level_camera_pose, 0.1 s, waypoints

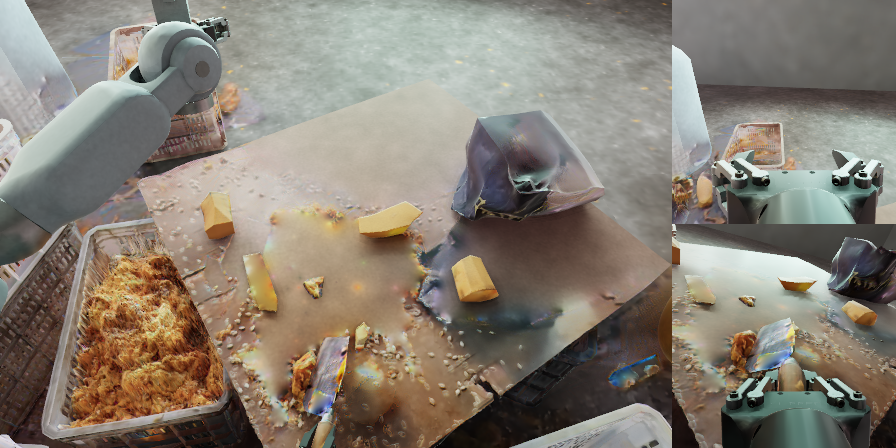R -20 804 228, 29 44 85, 95 -27 -19, 27. L -262 384 788, -23 29 93, 97 0 24, 93. Camera 866, 0 76 65, 100 0 0
R495701307529544585595473481027 L434596447477529593597500524093

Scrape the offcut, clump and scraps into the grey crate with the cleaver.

R486701311530546584595474480000 L434596447477529593597500524094
